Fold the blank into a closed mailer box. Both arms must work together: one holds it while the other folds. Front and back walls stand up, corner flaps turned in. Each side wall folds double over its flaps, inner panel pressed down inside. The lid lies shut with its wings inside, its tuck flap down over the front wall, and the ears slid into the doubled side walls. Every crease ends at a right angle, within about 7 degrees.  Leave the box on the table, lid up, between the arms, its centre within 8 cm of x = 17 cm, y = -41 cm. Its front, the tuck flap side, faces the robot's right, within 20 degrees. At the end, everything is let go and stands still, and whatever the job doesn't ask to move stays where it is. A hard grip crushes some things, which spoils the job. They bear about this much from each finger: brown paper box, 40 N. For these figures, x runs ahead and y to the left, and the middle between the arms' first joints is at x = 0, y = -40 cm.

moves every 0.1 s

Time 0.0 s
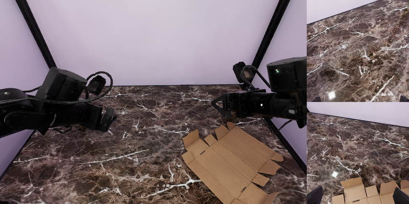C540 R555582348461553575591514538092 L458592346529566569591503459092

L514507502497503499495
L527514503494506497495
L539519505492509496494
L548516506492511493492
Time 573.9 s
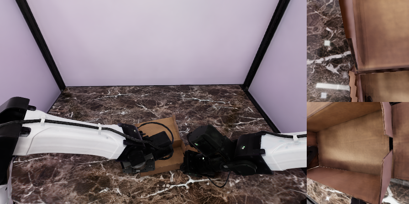C540 R522633318451582529586550506000 L486641327496592539600501509010

R504480494499500497500 L497500506503497501500
R506480500500500494500 L497499506503497501500
R510485508501500491500 L497499506503497501500
R513491511502500490500 L497500505
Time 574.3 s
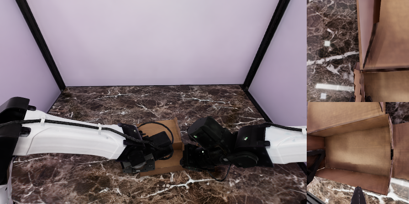C540 R522626322453582533587549505000 L486641327495591540600501509009

R515499508501499489500 L498500505
R517511498498497487500 L498500505
R515516492496496486500 L498500505
R514516491495496487500 L498500505
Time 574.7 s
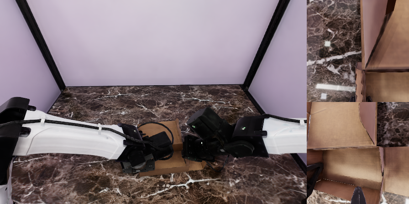C540 R524625328459583538590542504000 L486641327495591541600501509009

R513513492495496489500 L498500504
R512512491495496490500 L499500504
R511512490496496491500 L500501503
R510512490496496491500
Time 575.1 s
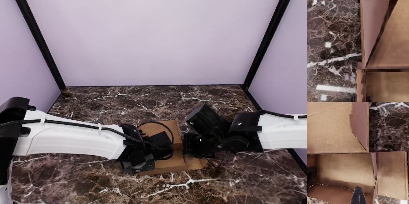C540 R526625331464585539593538504000 L485641328494591542600502509009

R509512488496496492500
R507511487495496493500 L500502500499500500505
R506510484495496494500 L500502500499500500505
R506510483494496495500
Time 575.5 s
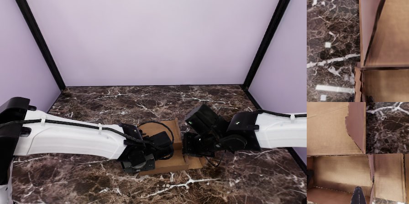C540 R527626332466585540593535505000 L486641328494591542599502510013

R506510482494496495500
R505510482494496495500
R505509483494496496500
R504507486495497497500
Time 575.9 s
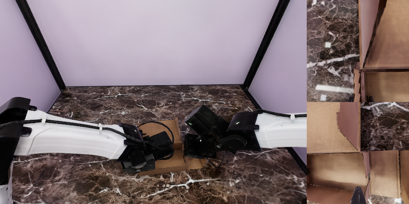C540 R528627331469587538595532504000 L486641328494591542599502510013

R501505489496497499500
R500503492498498500500
R499502495
R500501498
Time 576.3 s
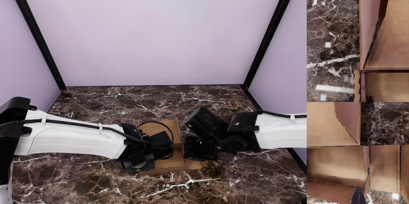C540 R528628328468588535595532506000 L485641328494591542599502510013

hold
R502501500
hold
hold
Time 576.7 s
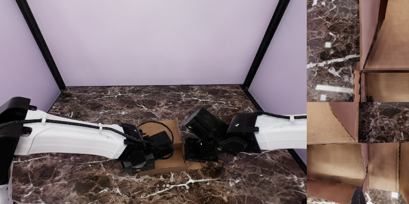C540 R529629328469589534595531506000 L485641328494591542599502510013

R499497502
R498497502
R498497502
R499497502
R499497502
R499498501
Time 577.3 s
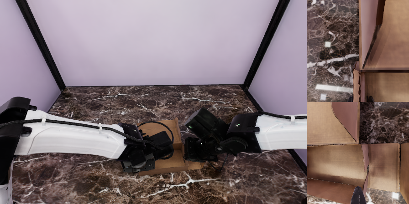C540 R529628328468588535595532506000 L486641328494591541599502510013

hold
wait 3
R502502499500499499500
R504504499
R504506499
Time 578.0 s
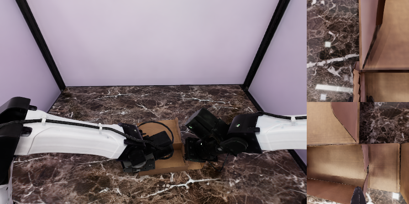C540 R529629328468588535595532506000 L486641328494591541599502510013

R503506500
R501503501
R500502502
R500502503
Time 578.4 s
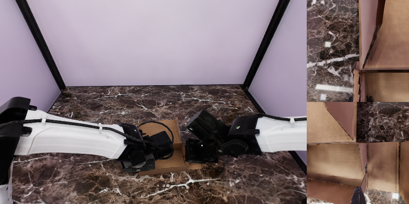C540 R529630327468588535595532506000 L486641328494591541599502510013

R501503503
R501503503
R500504502
R500505502
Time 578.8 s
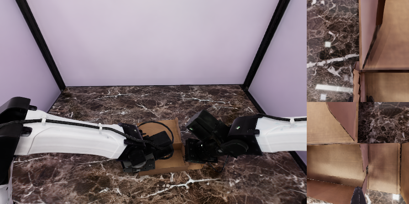C540 R529630328467588535594532506000 L486641328494591541599502510013

R501505503
R501506503
R502507503
R502508503
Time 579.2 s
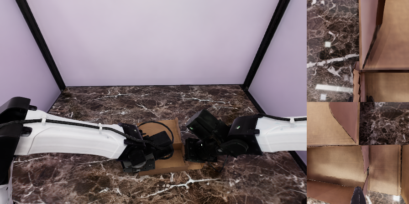C540 R529630328467587536594533507000 L486641328494591541599502510013

R502508503
R502509502
R501509501
R501509501498498498500
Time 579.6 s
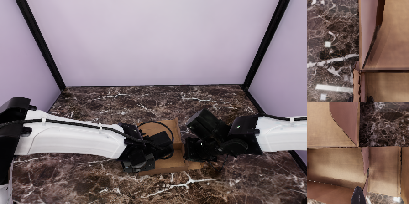C540 R529629329467587537594533507000 L486641328494591541599502510013

R502509500498498498500
R502509500498498498500
R501508500
R500505499
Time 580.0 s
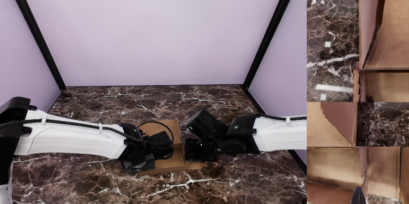C540 R529631329468588535594532508000 L486641328494591541599502510013

R500502499
hold
hold
hold
R500499500500501500506
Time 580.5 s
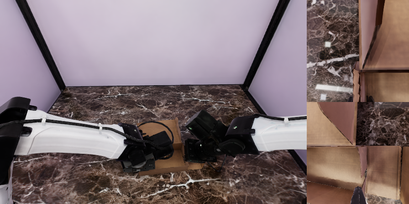C540 R529632329468588534595532508000 L486641328494591541599502510013

R500498500500501500506
R501497500500501500507
R501496500500501500506
R502494498500501500505
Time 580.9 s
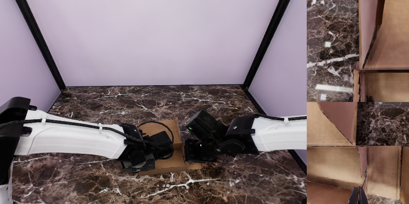C540 R529632329468588534595532508004 L486641328494591541599502510013

R503491497
R501488492497499502500
R498486486494498504500
R493486479495498505496
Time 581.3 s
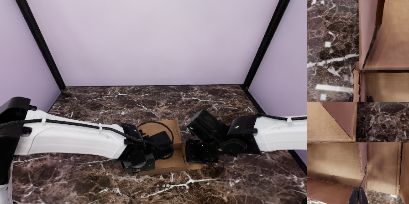C540 R529631327467589532594533508002 L486641328494591541599502510013

R490488476496499505500
R490490477498501504500
R492496477498501504500
R496500482498502503500
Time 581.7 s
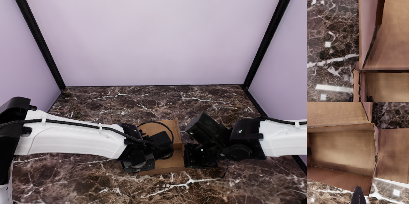C540 R526630321463588529593536510000 L486641328494591541599502510013

R498500487499503503506
R496499492500503503500
R494498495501502504500
R495498498501502503500
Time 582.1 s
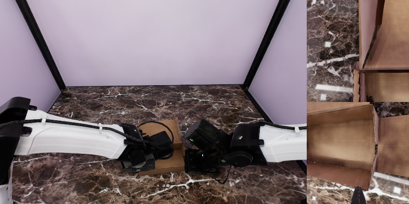C540 R526632318463589527593536509000 L486641328494591541599502510013

R496499499501502503500
R497500499501502502500
R498501499
R499502498
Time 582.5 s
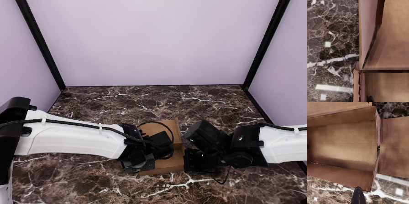C540 R525632318461588528592538508000 L486641328494591541599502510013

R499502498
R500502498
R500502497
R500502498
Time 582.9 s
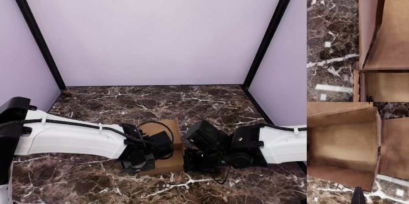C540 R525632319461587529592539508000 L486641328494591541599502510013

R500502498
R501502498
R501502499
R501502499
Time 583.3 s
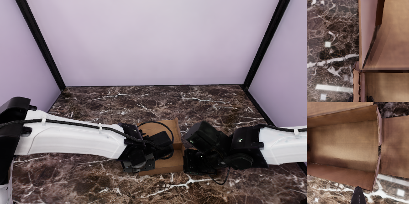C540 R525632318461587529592539508000 L486641328494591541599502510013

R501502499
R502502499
R501502499
R502502499
R502502499
R501501499
R501501499
R502501499
R501502500
R501502501
R501502501
R501503502
R501503503
R501503504
R501504504
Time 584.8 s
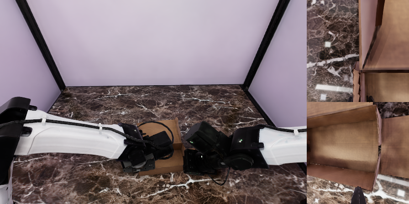C540 R525632318461587530592539507000 L486641328494591541599502510013

R500504504
R500504503
R500504502
R500504501
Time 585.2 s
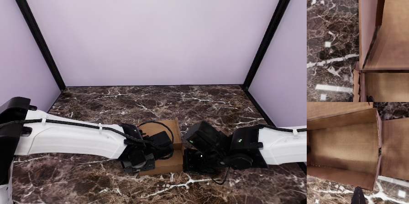C540 R525632319461587530592539507000 L486641328494591541599502510013

R501504501
R501504500
R501503500
hold
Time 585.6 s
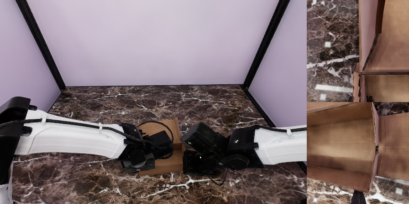C540 R526635318463589528593536507000 L485641328494591541599501510013

R498494502
R497492502502500503500
R496492502502500503500
R496492502502500503500
R496492502502500503500
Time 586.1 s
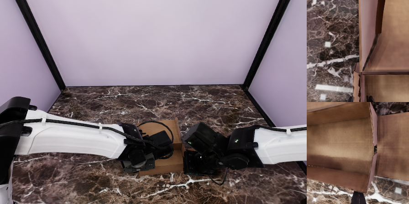C540 R526635319463589528593536507000 L485641328494591541599501510013

R497493502502500503500
R497495502
R497497501
R498500501
